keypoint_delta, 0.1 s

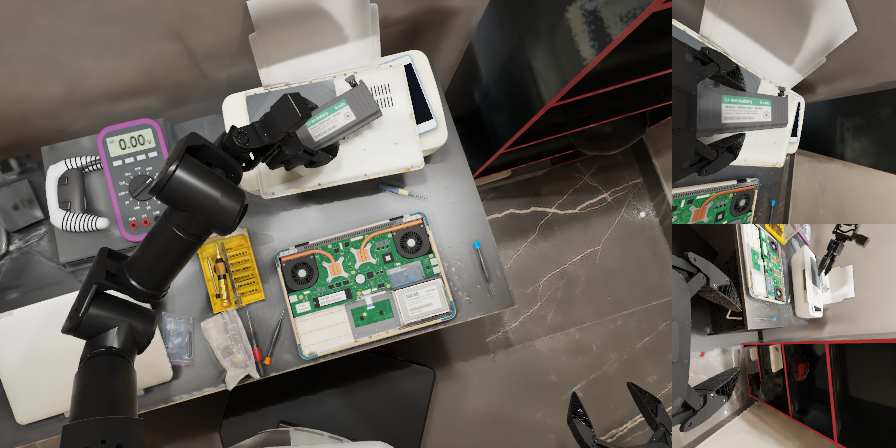R 430 945 -132, -16 57 81, 99 5 15, 92. L -34 967 334, 60 68 42, 50 9 -86, 74. Camera 1142, -2 99 15, 100 2 0

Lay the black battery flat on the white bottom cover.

L503508502493498516509501487
